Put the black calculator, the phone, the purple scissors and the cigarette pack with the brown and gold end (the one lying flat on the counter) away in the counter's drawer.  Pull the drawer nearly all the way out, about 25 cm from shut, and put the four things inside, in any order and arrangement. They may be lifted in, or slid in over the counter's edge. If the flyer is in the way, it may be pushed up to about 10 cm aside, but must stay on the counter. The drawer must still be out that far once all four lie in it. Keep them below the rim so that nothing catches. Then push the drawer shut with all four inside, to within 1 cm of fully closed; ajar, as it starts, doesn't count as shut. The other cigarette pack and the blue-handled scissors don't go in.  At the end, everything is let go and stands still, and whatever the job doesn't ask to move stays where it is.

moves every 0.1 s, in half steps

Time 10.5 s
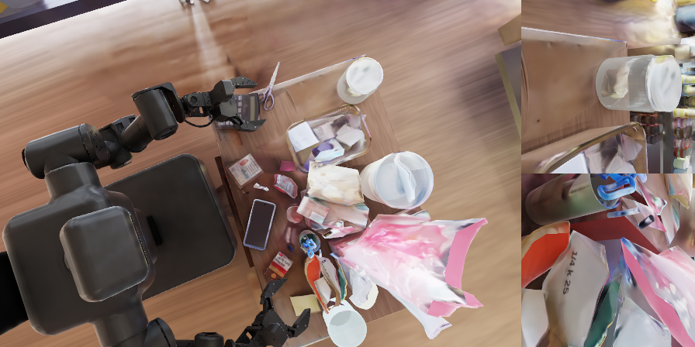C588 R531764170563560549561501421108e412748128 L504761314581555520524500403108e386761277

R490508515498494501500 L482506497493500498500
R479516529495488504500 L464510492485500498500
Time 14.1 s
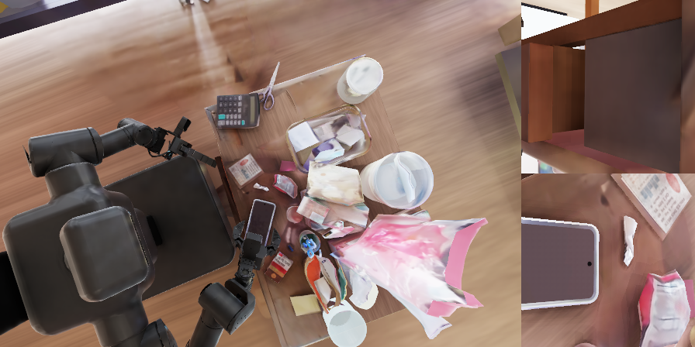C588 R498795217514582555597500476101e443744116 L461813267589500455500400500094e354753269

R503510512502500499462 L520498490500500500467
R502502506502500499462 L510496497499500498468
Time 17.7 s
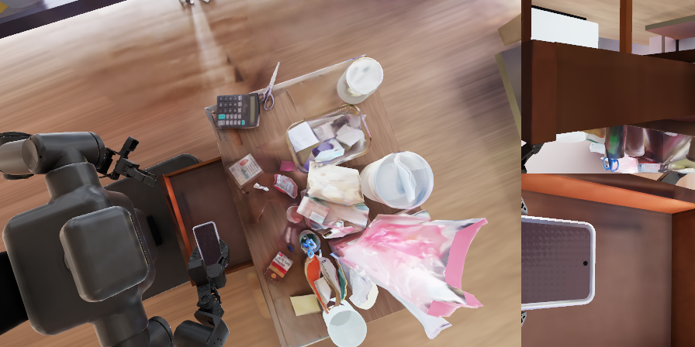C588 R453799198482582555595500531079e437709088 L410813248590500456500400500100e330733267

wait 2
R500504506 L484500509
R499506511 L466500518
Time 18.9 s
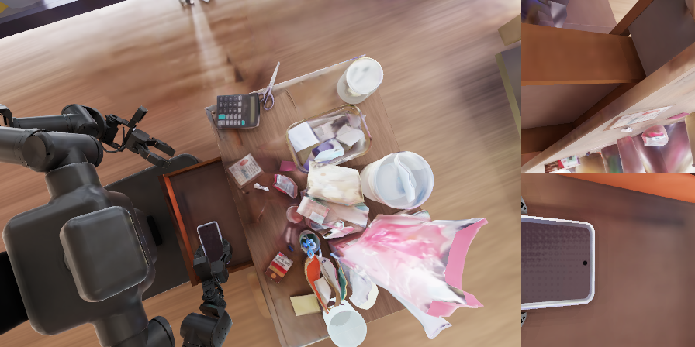C588 R453819196482582555595500531083e436718092 L428798271582535454511412453107e321715282

R501500502500500500510 L596438564549514511500
L598442565551516510500
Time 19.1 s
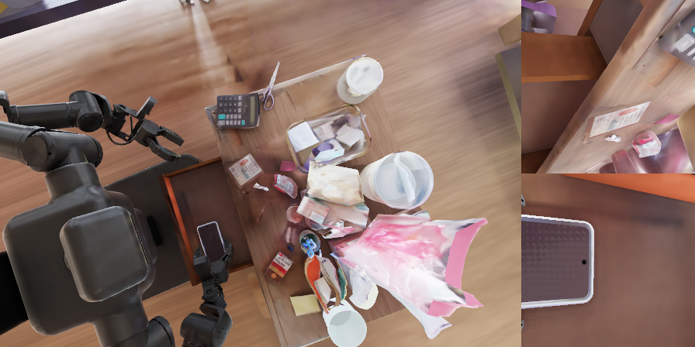C588 R453819197482582555595500531089e436718092 L438793278577547458513423437107e322713288

L601448568551514510495
L604450570553514509495
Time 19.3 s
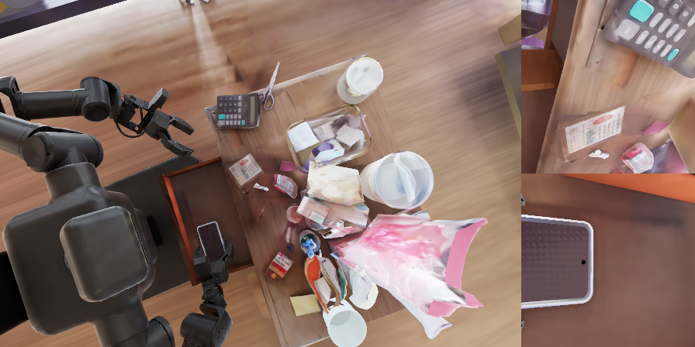C588 R453819197482582555595500531090e436718092 L448789285573558464513437424106e326714297

L606456571553516511492
L609458572553516511494e594538606
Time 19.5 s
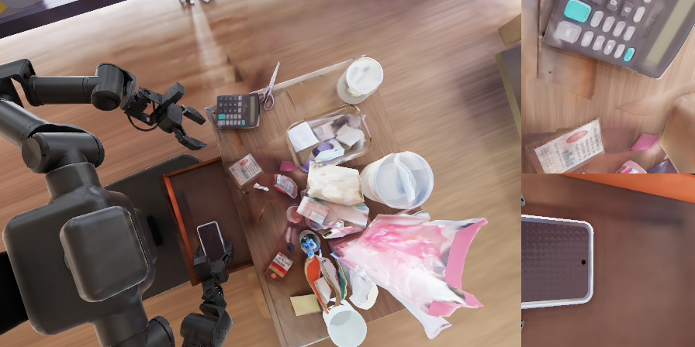C588 R453819197482582555595500531090e436718092 L458786293567569473512453412101e334717308

L610462576555516509492e614526610
L612464576555516509494
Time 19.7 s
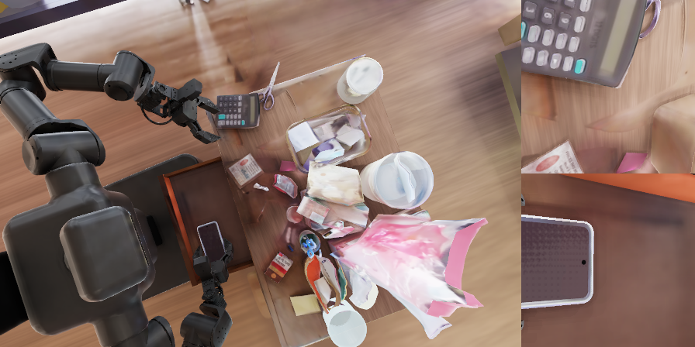C588 R453819197482582555595500531090e436718092 L469782300563576483508472404097e346718320

L594474564547514509493
L577478555540512507495
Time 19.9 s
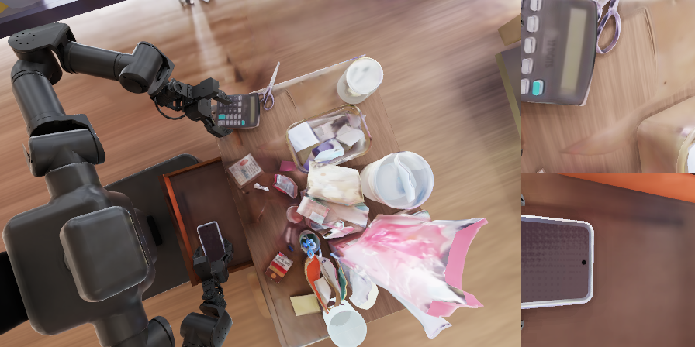C588 R453819197482582555595500531090e436718092 L478780306560580493504488401094e359713330

L550488535527506507500
L532492524516504504500e545490520
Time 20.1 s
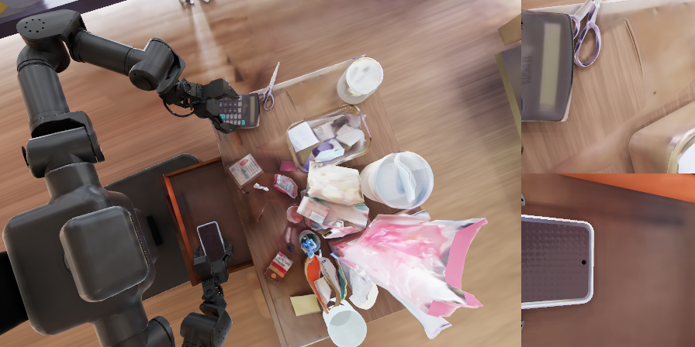C588 R453819197482582555595500531090e436718092 L483779310558581498502496400092e366709335

L519496513509502502500e524510503
L514496511506500500500
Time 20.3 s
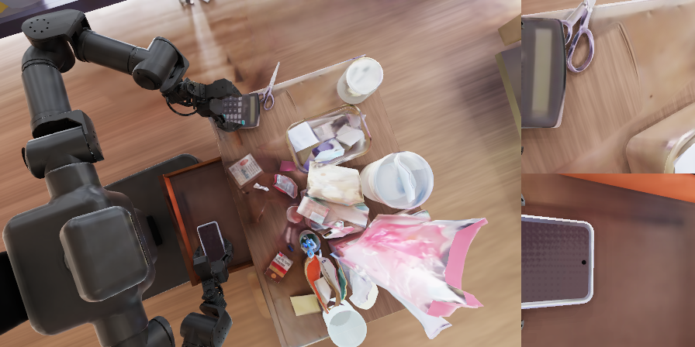C588 R453819197482582555595500531090e436718092 L485778311558582500502499400092e368710336

L506498505
hold
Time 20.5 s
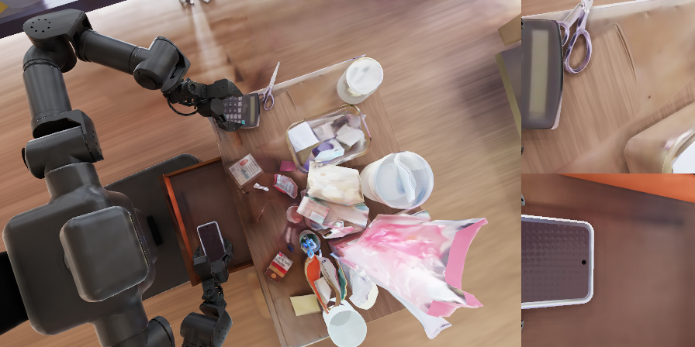C588 R453819197482582555595500531090e436718092 L485778311558582501502500400092e369710336

hold
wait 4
R503482491 L509502502
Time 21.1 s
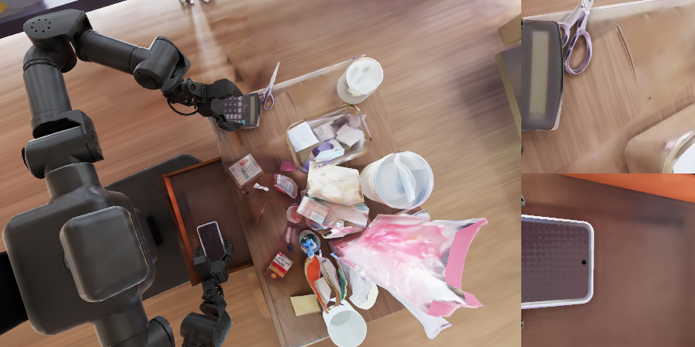C588 R453818197482582555595500531090e436717092 L485778311557582501502500400092e369710336

R508464479 L519502501
R507436494 L546504501500500500487
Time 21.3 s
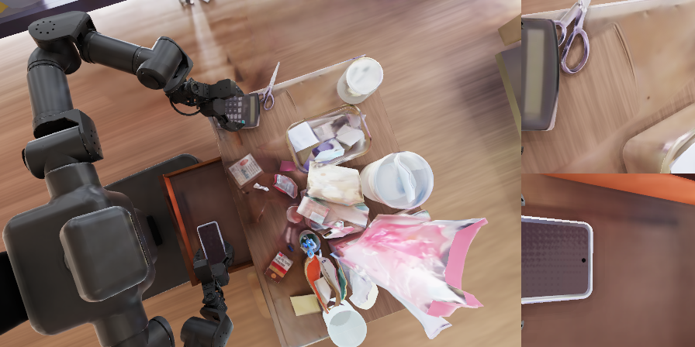C588 R454814195482582555595500531090e437714090 L488779311557582501502500400091e372714335

R498414515 L568504503500500500487
R517412524502506499500 L595504503499500498476
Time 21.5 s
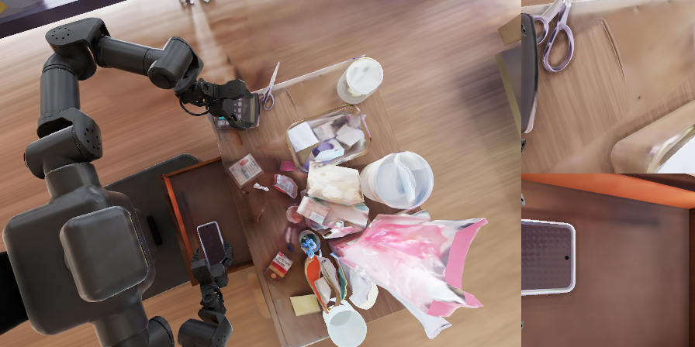C588 R455805197483582555595500530090e438711089 L495780312557582501502500400080e380720333

R542424515502514499500 L610506507501498498482
R586442495504528499500 L580524502499498498485
